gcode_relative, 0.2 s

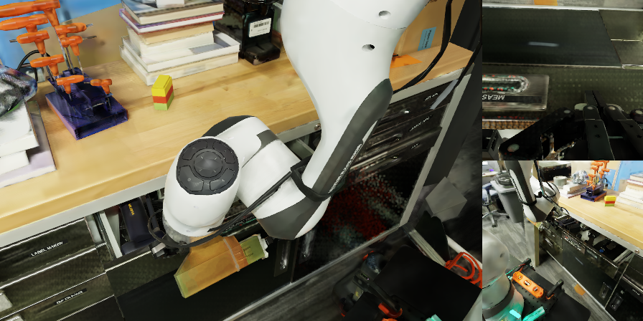R 469 148 256, 41 -9 -91, 20 98 0, 0. Camera 72 370 842, 56 -52 -64, -69 -73 0

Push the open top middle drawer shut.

G91 G1 X25.0 Y-5.9 Z-0.3 A-0.5 B-3.0 C0.0 S0.2
